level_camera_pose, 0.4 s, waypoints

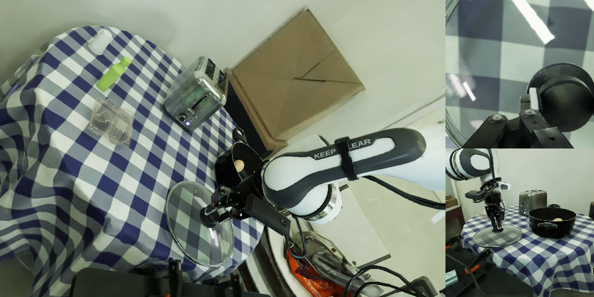R 438 438 441, 2 100 -2, -100 1 -2, 46. Camera 508, 48 45 75, 68 -73 0
R610609360502600498400501498046

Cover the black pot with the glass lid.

R611579366500600501400500501025
